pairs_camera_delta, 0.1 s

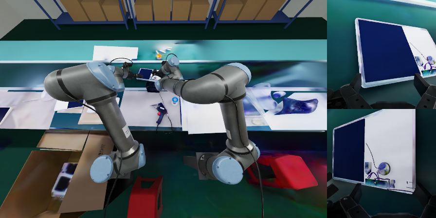R -69 -302 957, -48 12 87, 83 37 41, 88. L -240 -322 974, 51 -13 85, 86 12 -50, 88. Camera 771, -1 -42 -91

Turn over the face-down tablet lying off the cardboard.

R: position x=+9 y=-1 z=-4 rotation rx=+0.1 ry=+0.0 rz=+0.0 | L: position x=-11 y=-3 z=-2 rotation rx=-0.1 ry=-0.1 rz=-0.1
